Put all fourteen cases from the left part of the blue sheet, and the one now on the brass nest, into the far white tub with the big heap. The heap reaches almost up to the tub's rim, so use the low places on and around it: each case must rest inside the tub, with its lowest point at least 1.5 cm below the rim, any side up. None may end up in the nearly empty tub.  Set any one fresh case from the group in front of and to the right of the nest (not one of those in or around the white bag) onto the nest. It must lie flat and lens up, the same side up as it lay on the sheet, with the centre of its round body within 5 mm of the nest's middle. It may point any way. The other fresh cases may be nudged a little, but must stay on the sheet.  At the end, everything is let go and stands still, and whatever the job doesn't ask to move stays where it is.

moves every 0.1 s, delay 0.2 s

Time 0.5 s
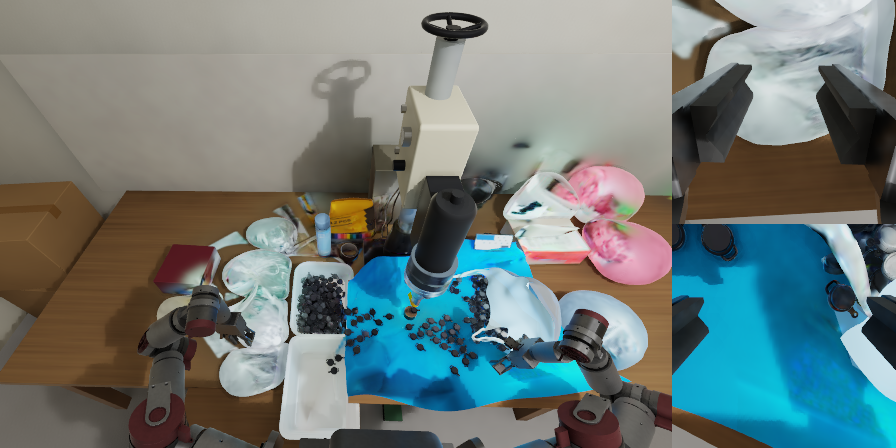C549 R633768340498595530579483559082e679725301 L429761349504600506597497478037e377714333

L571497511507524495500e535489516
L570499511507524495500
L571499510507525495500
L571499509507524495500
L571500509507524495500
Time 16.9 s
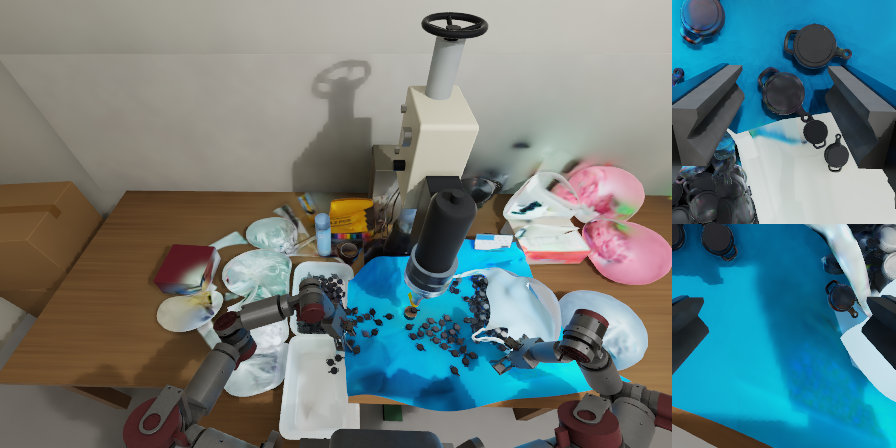C549 R633768340498595530579483559082e679725301 L510781354536593490474500403046e421713340

L500501500500500500465
L500501500500500500477
L500500500500500500489
L500500500500500500489
L500500500500500500489
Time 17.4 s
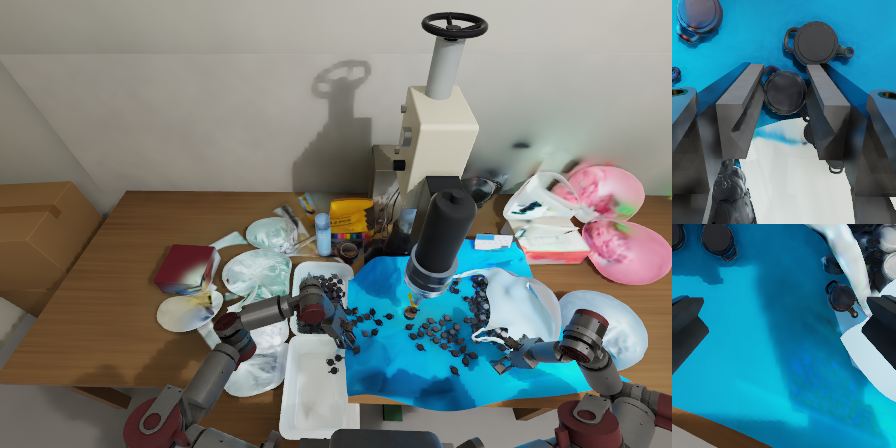C549 R633768340498595530579483559082e679725301 L510782354536593490474500403023e422712340

L500490501
L500479502500498500490
L501478521500492499490
L501483538500487499490
L485490545500480500490
L469496548500475500490
L458500545501474500490
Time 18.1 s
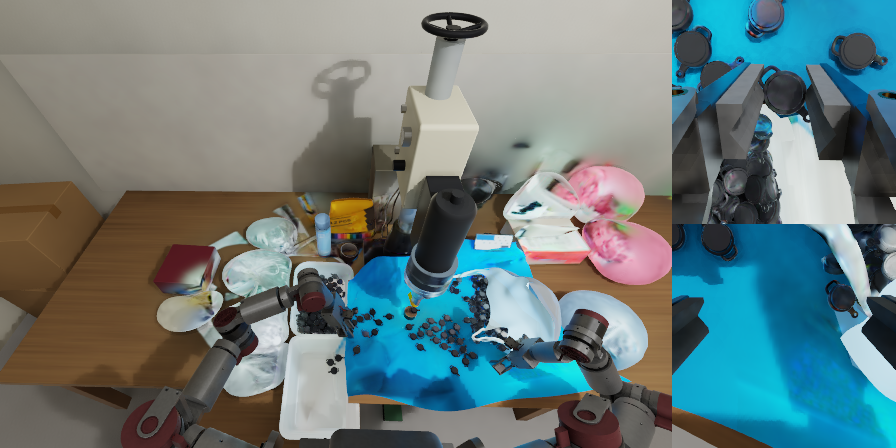C549 R633768340498595530579483559082e679725301 L507773369537593499499499400023e418709342

L453500539501474500490
L450506539500474500490
L448511540500474500490
L461523528500480501490
L474533517500486501490
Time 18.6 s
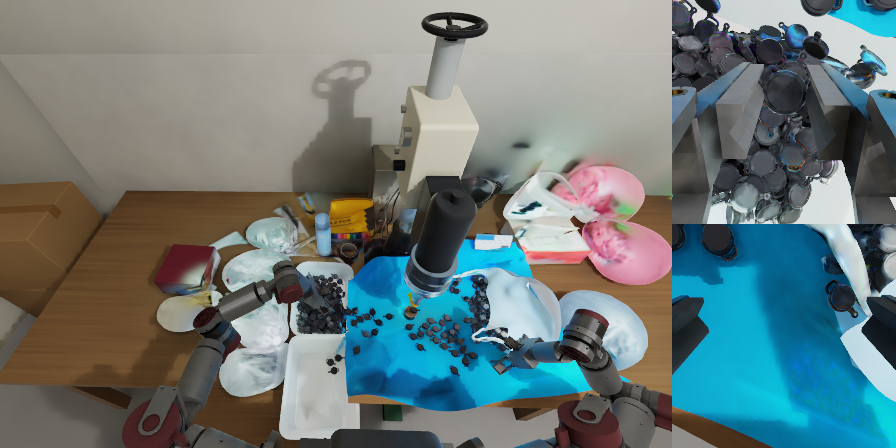C549 R633768340498595530579483559082e679725301 L484777391533593517546499411023e406712341

L487530507500493500490
L495523502
L499515500
L500510499
L500505500500500500514
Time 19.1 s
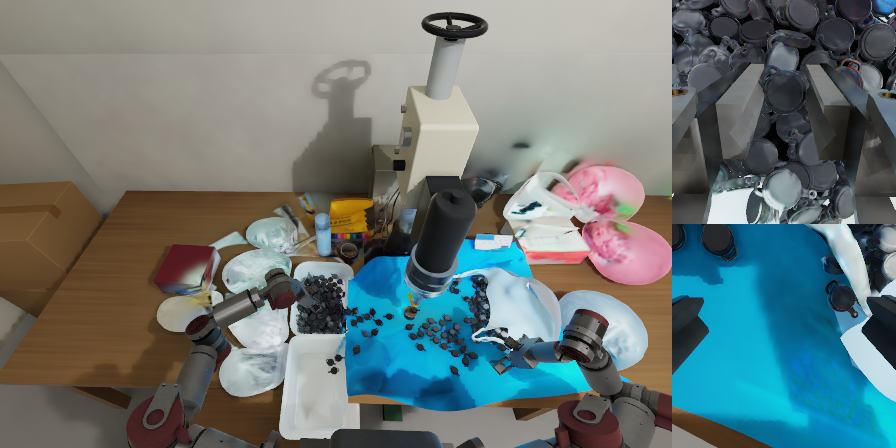C549 R633768340498595530579483559082e679725301 L479788394532593520554500416023e401717339

L499502500500500500514
L499500500500500500511
hold
hold
hold
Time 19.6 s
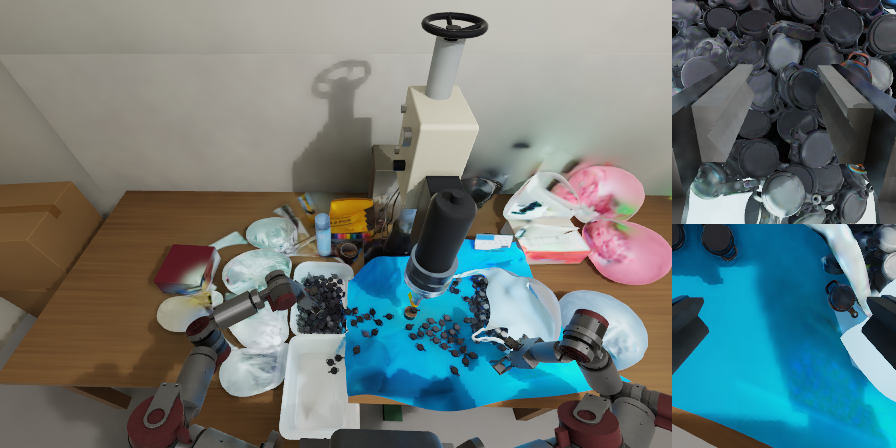C549 R633768340498595530579483559082e679725301 L479789394532593520554500416036e401718339

hold
L501485500
L501470500500498500500
L510457490500495500500
L518451480501493500500
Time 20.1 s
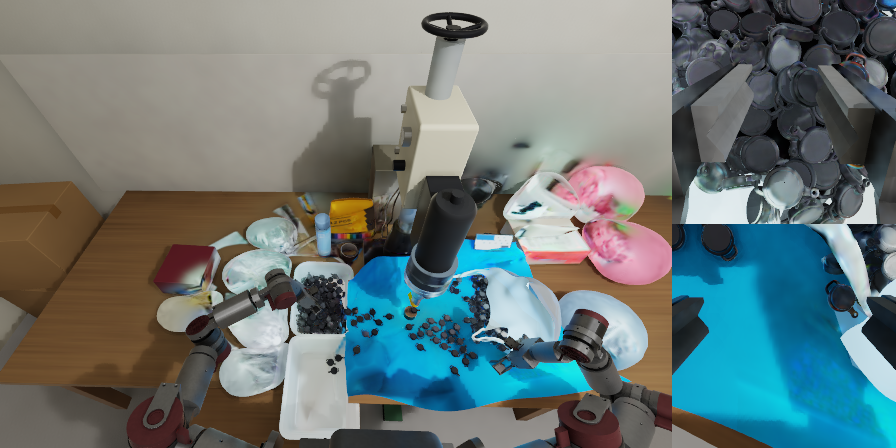C549 R633768340498595530579483559082e679725301 L479784393531593520555499417036e402716340

L531466467501492500500
L540484457501491500500
L544494451501492501500
L545498450501491501500
L545500449501492500500
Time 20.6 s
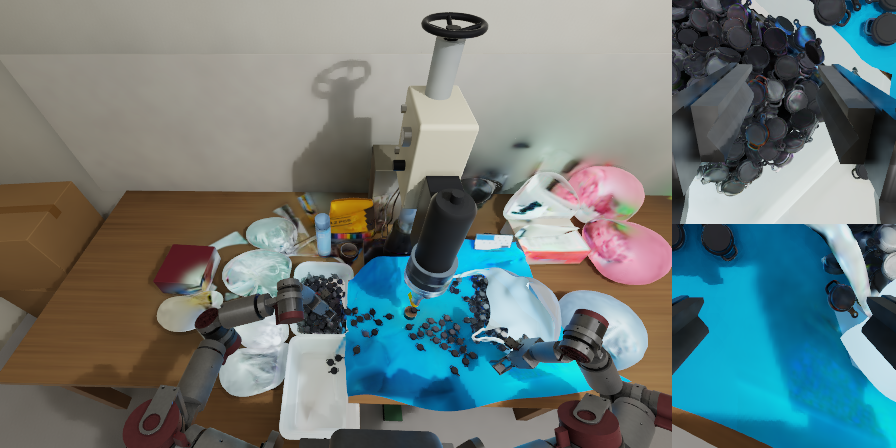C549 R633768340498595530579483559082e679725301 L494770375527593526571499430036e414711341

L545501449500493500500
L538506457500496500500
L531511465501498500500
L517515480
L507517491
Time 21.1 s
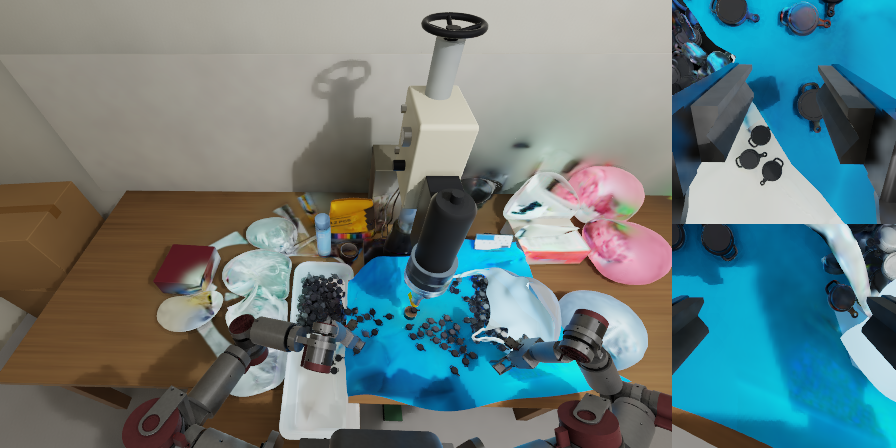C549 R633768340498595530579483559082e679725301 L515772350523593530580500440036e434713336

L502510498
L500503499e499497502
Le499495502
hold
hold
